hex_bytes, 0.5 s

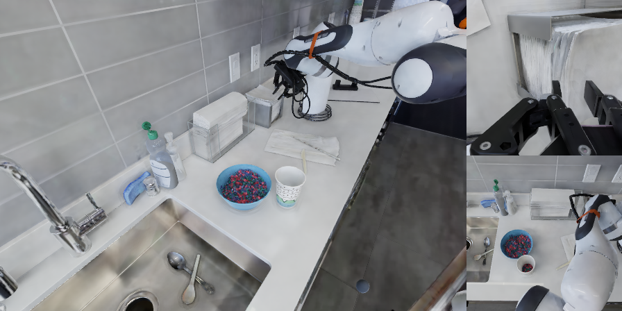R 185 443 970, -39 85 36, -63 -53 57, 32. Camera 584, -3 63 77, 100 4 0

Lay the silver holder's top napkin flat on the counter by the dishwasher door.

7FE7FB829800800800A25
